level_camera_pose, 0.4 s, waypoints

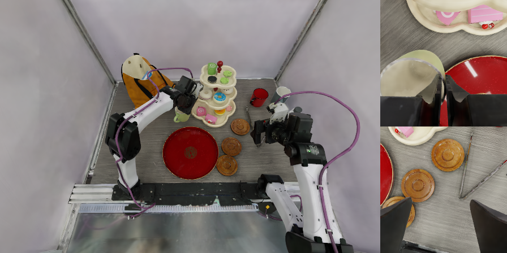R 296 633 334, -21 61 76, 96 0 26, 82. L -22 710 501, 32 84 44, 82 0 -58, 6. Camera 854, -2 87 50, 100 2 0
R574658334479561576596500526082 L495678375532584544582500442006

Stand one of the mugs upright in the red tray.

R574658334479561576596500527083 L495676375532583546582500443000
